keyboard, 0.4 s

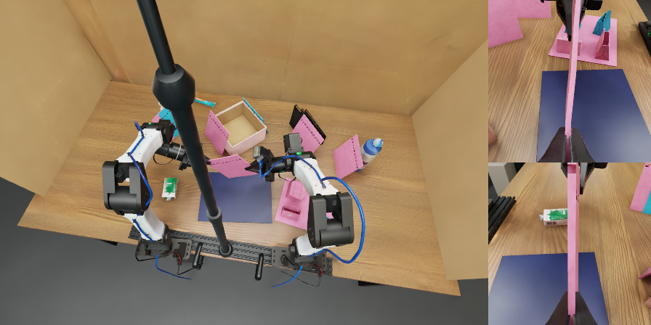R 26 819 406, -91 40 7, 8 2 100, 3. L -123 809 426, 90 43 -11, -11 -4 -99, 4. Camera 1003, 1 89 46, 100 -1 0

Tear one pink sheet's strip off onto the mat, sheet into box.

R> d16 r10 s2 k2 e1 l15 x3 L> a20 r16 w2 i1 j6 x4
